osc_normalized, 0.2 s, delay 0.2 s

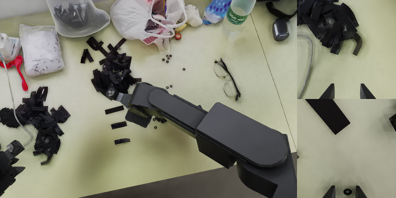R 536 -95 12, 0 1 -100, 82 -57 -1, 20. L 448 257 96, 19 -32 -93, -87 -49 -1, 26. Camera 328 -66 926, 26 -6 -96, -21 -98 0

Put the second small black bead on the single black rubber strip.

[0.003, 0.006, 0.005, 0.000, -0.011, 0.007, 0.70, 0.000, 0.000, 0.000, 0.000, 0.000, 0.000, 0.48]
